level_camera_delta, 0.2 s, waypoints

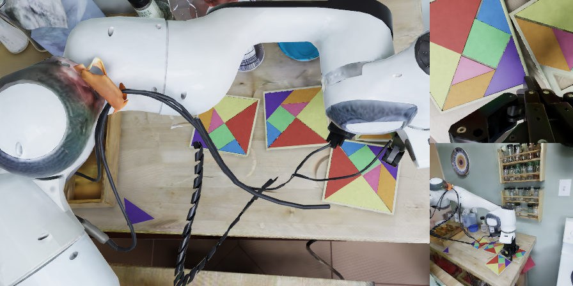R 155 826 235, 1 100 -2, 57 1 82, 0. Camera 856, -22 93 30, 97 23 0

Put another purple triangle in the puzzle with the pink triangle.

R502495506502473502501
